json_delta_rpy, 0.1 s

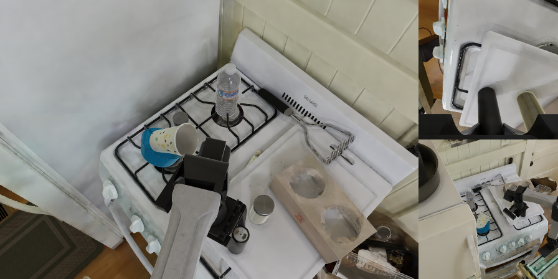R 288 31 150, 4 -21 -98, 100 10 2, 34. Camera 148 9 815, 38 27 -88, 58 -82 1

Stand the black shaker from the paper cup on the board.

{"arm": {"position": {"x": -0.2, "y": 1.4, "z": 0.1}, "grip": 0.75}}
